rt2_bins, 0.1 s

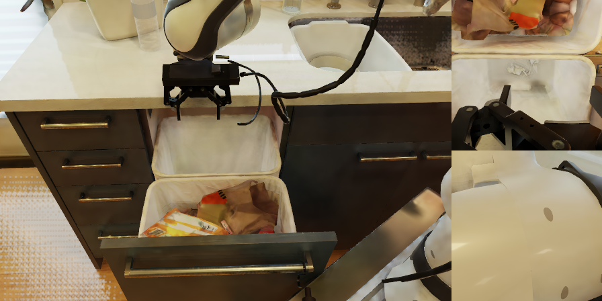R 550 122 -19, -4 3 -100, 54 84 0, 88. Camera 5 423 479, 59 -41 -70, -57 -82 0

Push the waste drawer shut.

0 123 131 130 125 127 128 115
